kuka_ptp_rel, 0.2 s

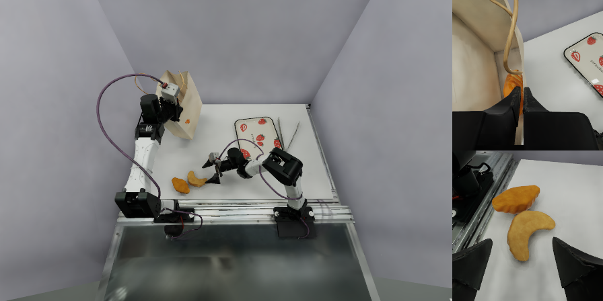R joints 52 117 53 52 -49 -10, 194 150 93, -21 97 -15, 98 21 0, 86. L joints -1 76 82 -24 21 11, 410 248 362, 88 -37 -29, -40 -91 -6, 3. Camera -172 46 972, 50 -1 -86, -1 -100 0

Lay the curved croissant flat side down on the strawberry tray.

R: PTP_REL {A1 0.05, A2 -0.27, A3 -0.12, A4 -0.40, A5 0.18, A6 -0.16}
R: GRIP(86.5)
L: PTP_REL {A1 0.12, A2 0.04, A3 0.17, A4 -0.15, A5 0.23, A6 0.18}
L: GRIP(0.0)
